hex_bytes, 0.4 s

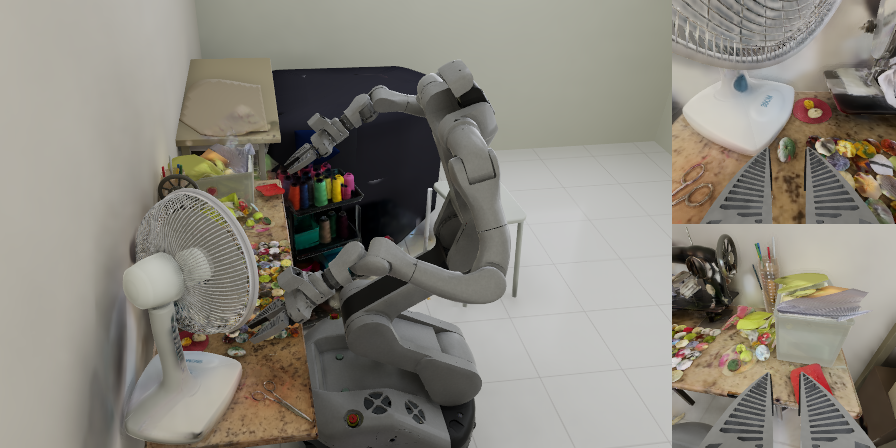R -162 1105 1975, -78 57 -24, -30 0 95, 35. L -213 1169 1209, -80 58 -17, -20 1 98, 44. Base. Camera 1238, 0 56 83, 100 0 0

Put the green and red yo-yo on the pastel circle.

800800800800800800B3A79C7FB88B8117FE7DB9E0800800800
